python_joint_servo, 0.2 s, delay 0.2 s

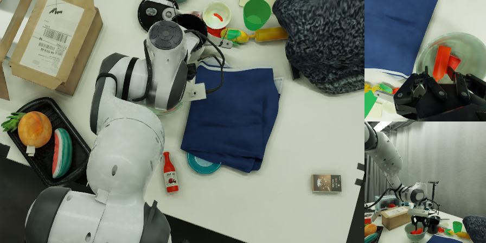R joints -3 26 7 -114 -5 140 -21, 612 51 72, 1 1 -100, -49 87 0, 55. Camera 265 -114 1322, 20 8 -98, 35 -94 0
arm.servo_j([-0.046, 0.449, 0.130, -1.985, -0.085, 2.447, -0.373])
arm.gripper.move(0.055)

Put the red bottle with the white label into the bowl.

arm.servo_j([-0.088, 0.203, 0.137, -2.213, -0.036, 2.424, -0.436])
arm.gripper.move(0.054)
